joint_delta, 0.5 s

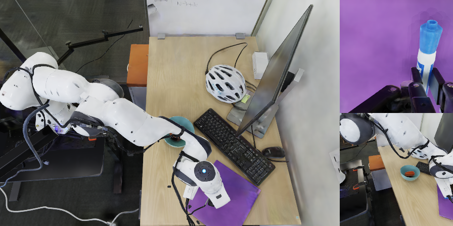R joints -28 69 -6 -58 11 145 -15, 724 -440 48, 27 -13 -95, 41 91 -1, 16. Camera 497 -539 1104, 4 45 -89, 100 -8 0

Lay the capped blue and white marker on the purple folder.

R496552507557506521503485
